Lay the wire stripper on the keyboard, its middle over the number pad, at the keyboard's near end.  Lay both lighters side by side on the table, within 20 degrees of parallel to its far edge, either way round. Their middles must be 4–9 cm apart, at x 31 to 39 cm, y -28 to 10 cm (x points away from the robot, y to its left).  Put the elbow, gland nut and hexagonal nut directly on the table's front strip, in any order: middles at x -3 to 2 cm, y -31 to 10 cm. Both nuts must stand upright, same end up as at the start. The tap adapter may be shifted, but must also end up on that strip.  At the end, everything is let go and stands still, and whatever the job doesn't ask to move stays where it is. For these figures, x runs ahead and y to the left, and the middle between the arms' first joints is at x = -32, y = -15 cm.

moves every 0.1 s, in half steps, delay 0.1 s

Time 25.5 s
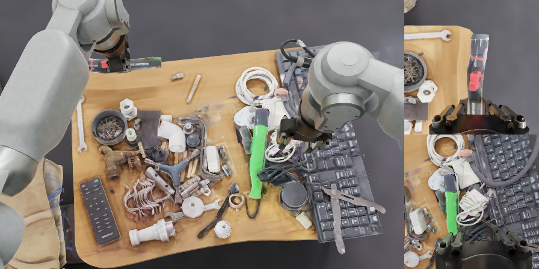C569 R540734334492600501599508489039e622649288 L457743383509597523490478597025e424670279

R479504528 L501538506e522524496
R471504534496500502500 L502540500e520526496
R473504534 L504532498
R471506530496500502500 L502510504
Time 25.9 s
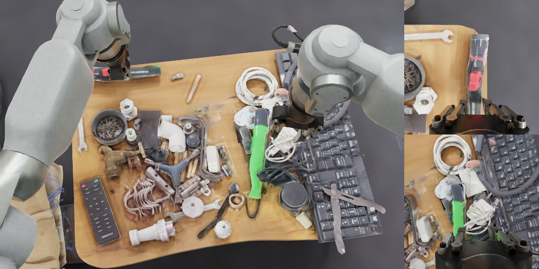C569 R536735340492600499599507488039e617654291 L456750384509597523490478597025e426673279

R475504528 L504502502
R476504526 L504500502500500500514
R478504524498500500500 L504498502500500500512
R482504522 L502498502500500500510
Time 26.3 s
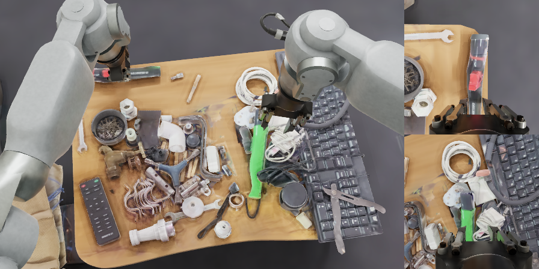C569 R532736345493600497599507488039e611657294 L457750384509597523490478597034e427673279

R480504520498502500500 L502496502
R484504519 L502480502
R484504517 L502464500
R491502509 L500470504
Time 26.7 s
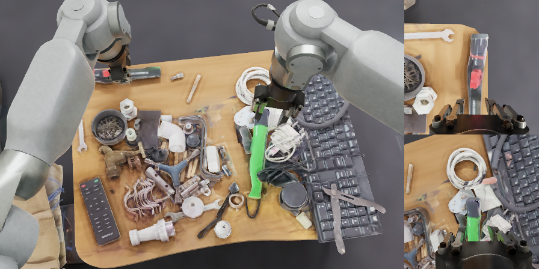C569 R530736349493600496599507487039e607658297 L457747384509597523490478597036e426673279

R493502505 L496474504
R493500505 L496476500
R493500505 L498472502
R496500504 L498478502
